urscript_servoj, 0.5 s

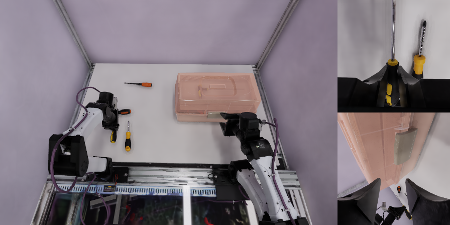R joints 10 30 33 -39 4 93, 224 -241 193, 81 6 -58, -58 -5 -82, 46. L joints -3 74 44 -43 -1 -8, 230 300 70, 30 3 -95, 10 -99 0, 20. Camera -205 -8 944, 52 2 -85, 3 -100 -1
servoj([0.1710, 0.5285, 0.5813, -0.6876, 0.0744, 1.6220]) # right
rq_move(128) # right
servoj([-0.0485, 1.2905, 0.7699, -0.7484, -0.0211, -0.1435]) # left
rq_move(201) # left

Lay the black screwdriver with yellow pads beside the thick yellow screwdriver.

rq_move(127) # right
servoj([0.0629, 1.1446, 0.5356, -0.6339, 0.0453, 0.0610]) # left
rq_move(255) # left
